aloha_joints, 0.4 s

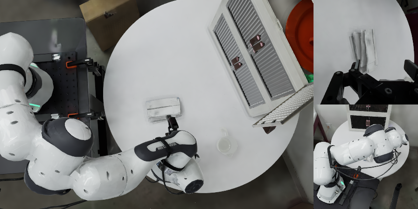R joints -60 66 31 -93 -4 120 -32, 491 -177 146, -16 64 -75, 8 77 64, 87. Camera 434 -242 1454, 1 12 -99, 99 -10 0
[-1.054, 1.147, 0.543, -1.626, -0.077, 2.089, -0.565, 1.00]

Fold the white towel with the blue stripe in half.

[-1.036, 1.108, 0.514, -1.674, -0.078, 2.113, -0.540, 1.00]
